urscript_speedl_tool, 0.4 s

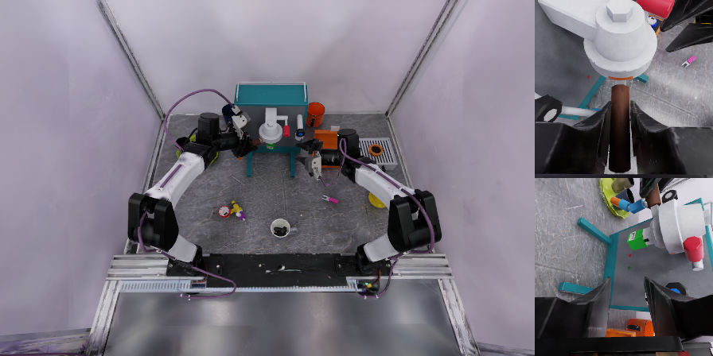R 104 749 535, -94 26 23, -9 -82 56, 45. L -62 721 554, 82 36 44, 48 0 -88, 22. Camera 951, -1 87 50, 100 1 0

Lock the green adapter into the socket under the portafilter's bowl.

speedl(in_tool([0.000, 0.000, 0.000, 0.00, 0.00, 0.00]), a=5) # right
rq_move(117) # right
speedl(in_tool([-0.002, 0.029, 0.003, 0.43, -0.02, -0.12]), a=5) # left
rq_move(255) # left
